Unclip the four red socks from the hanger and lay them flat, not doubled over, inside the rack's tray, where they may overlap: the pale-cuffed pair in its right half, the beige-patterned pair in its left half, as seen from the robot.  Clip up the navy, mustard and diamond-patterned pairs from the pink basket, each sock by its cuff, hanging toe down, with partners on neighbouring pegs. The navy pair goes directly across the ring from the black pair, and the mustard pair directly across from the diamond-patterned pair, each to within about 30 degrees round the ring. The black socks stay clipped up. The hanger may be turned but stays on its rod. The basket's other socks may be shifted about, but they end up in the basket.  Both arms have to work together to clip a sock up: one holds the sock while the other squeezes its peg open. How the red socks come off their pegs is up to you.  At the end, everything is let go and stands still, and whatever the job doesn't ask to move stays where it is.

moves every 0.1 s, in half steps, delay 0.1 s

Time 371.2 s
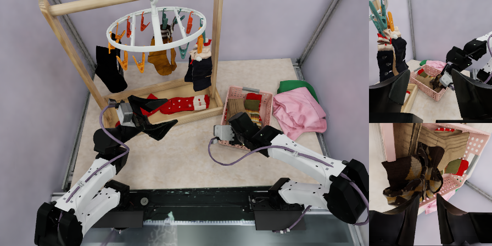C561 R557711354495581558502442581034 L483650341584459536540501408083

R478526485498488507500
R481524482496490507500
R484498474501490507500
R484474463505490506500
R485460446511492506500
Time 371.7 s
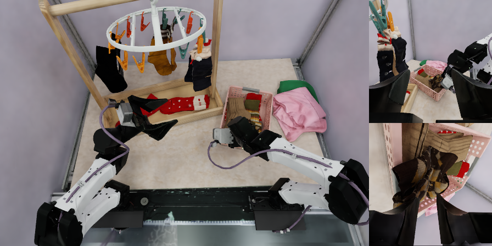C561 R555712353493579561501439579034 L483650341584459536540501408083

R495456439517496503500
R507472431518500499500
R515492431519504496500
R519504436516506493500
R521506458510508496500
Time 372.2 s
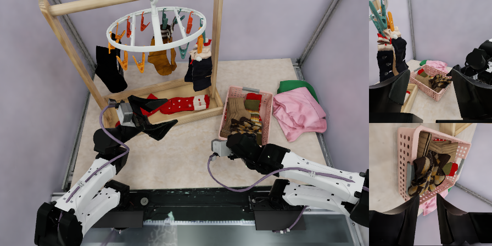C561 R552705340486569571497428569034 L483650341584459536540501408083

R521504470510510496500
R519502474509510497500
R517502471509506497500
R512502472509504497500
R516502476507506499500
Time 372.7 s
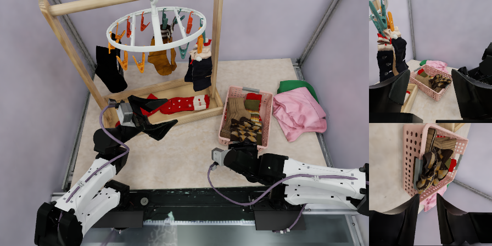C561 R552705335488564576498424564034 L483650341584459536540501408083

R518502478507506496500
R516502479507504496500
R516504479507504496500
R517504486504504496500
R517504492502504496500
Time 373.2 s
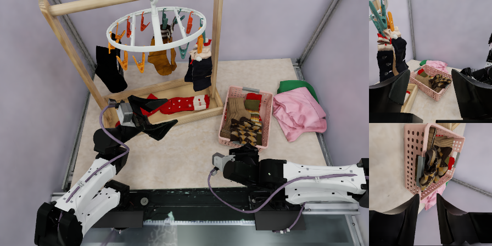C561 R552705331487560579500420561034 L483650341584459536540501408083

R516502496
R513502496
R511502498
R510502499
R507502499
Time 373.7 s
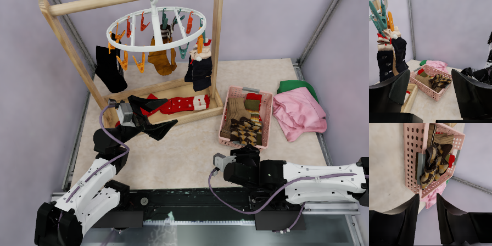C561 R554705331489560579501420560034 L483650341584459536540501408083

R506502497
R504502499
hold
hold
hold
